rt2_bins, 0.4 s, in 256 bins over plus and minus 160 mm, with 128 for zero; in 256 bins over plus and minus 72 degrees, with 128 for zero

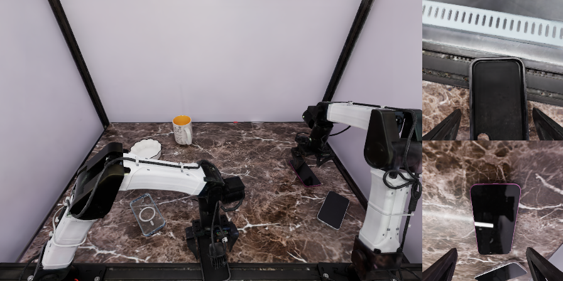R 377 -381 60, -4 0 -100, 16 -99 -1, 94. L 68 -4 26, -45 -8 -89, -20 98 1, 94. Camera -175 -1 654, 76 0 -65, 0 -100 0

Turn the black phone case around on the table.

0 128 128 128 128 128 128 0 128 128 128 128 128 128 0
